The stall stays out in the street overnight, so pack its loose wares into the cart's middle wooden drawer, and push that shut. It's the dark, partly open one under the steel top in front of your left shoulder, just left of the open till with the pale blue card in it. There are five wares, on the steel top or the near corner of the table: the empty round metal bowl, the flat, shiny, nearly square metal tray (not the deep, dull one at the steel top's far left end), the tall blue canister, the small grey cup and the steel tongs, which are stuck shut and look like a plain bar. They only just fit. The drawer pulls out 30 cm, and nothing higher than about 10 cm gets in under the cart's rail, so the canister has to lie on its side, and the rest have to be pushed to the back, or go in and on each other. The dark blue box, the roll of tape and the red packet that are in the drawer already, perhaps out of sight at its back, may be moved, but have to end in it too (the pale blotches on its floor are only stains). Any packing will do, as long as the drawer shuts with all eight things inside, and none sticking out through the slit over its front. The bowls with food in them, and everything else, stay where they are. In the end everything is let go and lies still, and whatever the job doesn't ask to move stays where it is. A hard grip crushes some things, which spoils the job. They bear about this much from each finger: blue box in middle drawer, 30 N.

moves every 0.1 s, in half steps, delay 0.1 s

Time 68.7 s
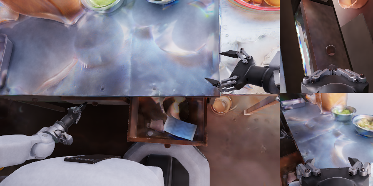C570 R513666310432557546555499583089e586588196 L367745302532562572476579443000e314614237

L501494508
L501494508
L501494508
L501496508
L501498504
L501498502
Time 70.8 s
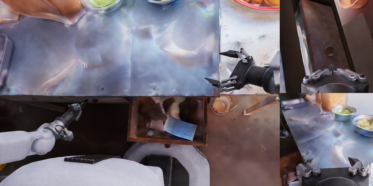C570 R513666310432557546555499583089e586588196 L368746306532563571476578442000e314614238

hold
hold
L498496494500500500514
L497492484500500500509
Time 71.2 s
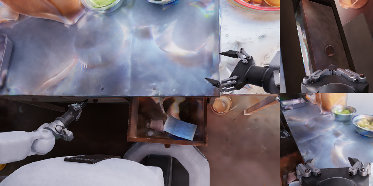C570 R513666310432557546555499583089e586588196 L368746306532563571476578442001e314614237

L495482464500500500524
L492478448500500500518
L491474434496500501537
L491468434496500501528
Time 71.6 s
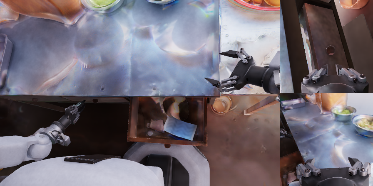C570 R513666310432557546555499583089e586588196 L366741300532562572476579443028e312609234

L493450439497500499540
L493438439497502499540
L496460461497500499532
L500492481497500499516
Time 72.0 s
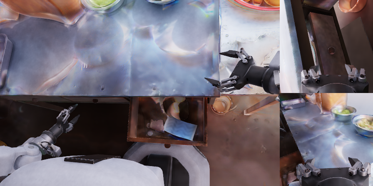C570 R513666310432557546555499583089e586588196 L364730290532562572476578443079e310600229

L503504491498500501505
L499504492
L501504491
L501504491
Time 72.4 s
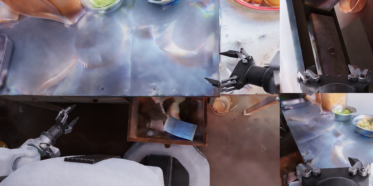C570 R513666310432557546555499583089e586588196 L364729289532562572476578443089e309598228

L499504492
L501502496
hold
hold
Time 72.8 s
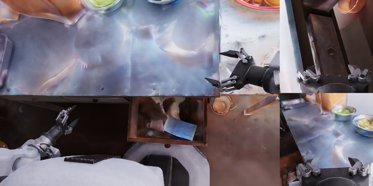C570 R513666310432557546555499583089e586588196 L364730288532563571476578442089e309598228

hold
hold
hold
hold
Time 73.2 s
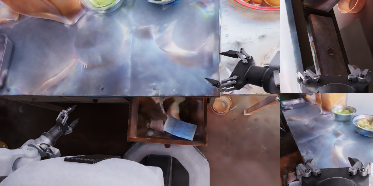C570 R513666310432557546555499583089e586588196 L364730288532563571476578442089e309598228

hold
hold
hold
hold
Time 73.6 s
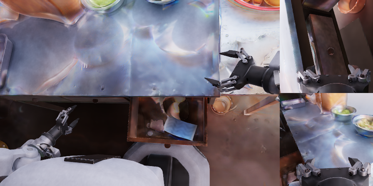C570 R513666310432557546555499583089e586588196 L364730288532563571476578442089e309598228

hold
hold
hold
hold
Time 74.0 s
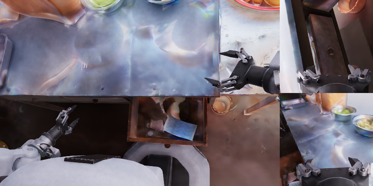C570 R513666310432557546555499583089e586588196 L364730288532563571476578442089e309598228

done
